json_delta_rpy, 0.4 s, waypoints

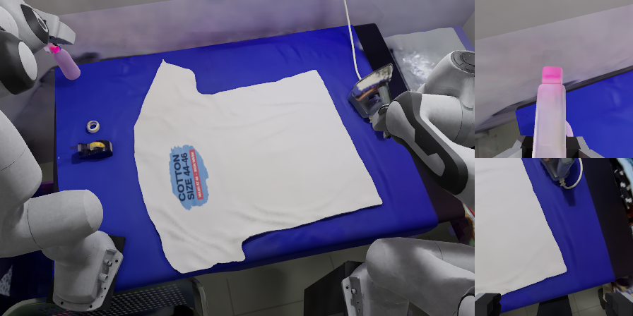R 329 -402 312, -1 0 -100, 2 -100 0, 78. L 611 647 193, 33 -5 -94, -3 -100 4, 18. Camera -179 -12 1154, 43 3 -90, 11 -99 2

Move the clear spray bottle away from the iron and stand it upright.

{"left": {"position": {"x": -3.9, "y": 19.3, "z": -14.1}, "rotation": {"roll": 0.1, "pitch": -0.3, "yaw": -0.1}, "grip": 0.00}}
